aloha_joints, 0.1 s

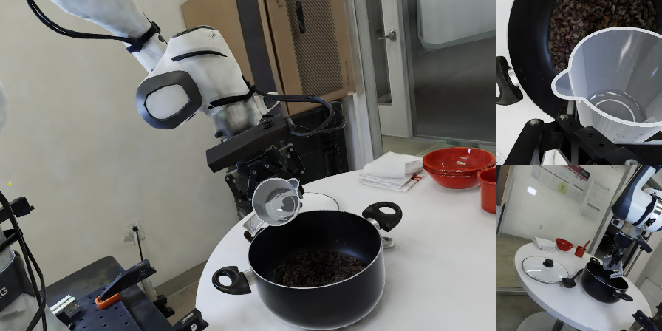R joints 56 23 -46 -149 57 172 -92, 454 -35 178, 19 -13 -97, -75 62 -23, 73. Camera 93 -501 469, 52 79 -32, 76 -60 -23
[0.981, 0.401, -0.802, -2.606, 0.986, 3.010, -1.603, 0.87]

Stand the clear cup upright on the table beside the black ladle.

[1.370, 0.572, -1.035, -2.636, 0.776, 2.946, -1.369, 0.40]
